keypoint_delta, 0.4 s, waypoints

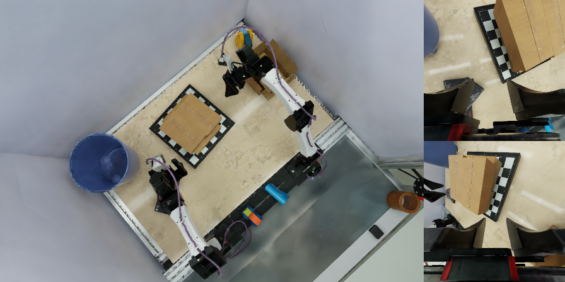R 77 1169 360, -69 70 -19, 32 52 79, 53. L -179 1215 5, -14 73 67, 87 -24 44, 81. Camera 1353, 0 99 11, 100 0 0

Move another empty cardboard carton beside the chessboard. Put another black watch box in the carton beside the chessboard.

R594456509574567492520509535 L480518424534564420500483530
